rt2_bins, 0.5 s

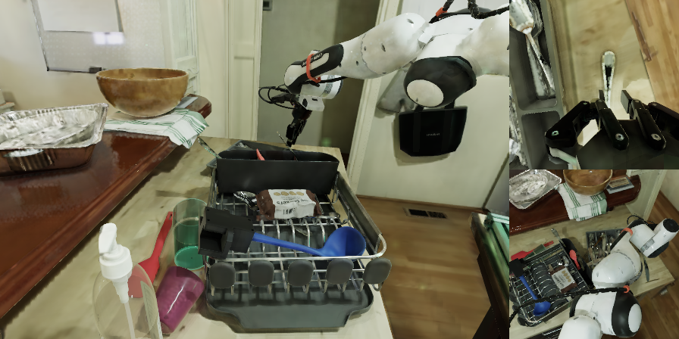R 705 -432 37, 23 0 -97, -8 -100 -1, 30. Camera 396 604 454, 36 -82 -45, -91 -42 4

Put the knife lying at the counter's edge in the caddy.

0 118 129 116 128 131 128 162
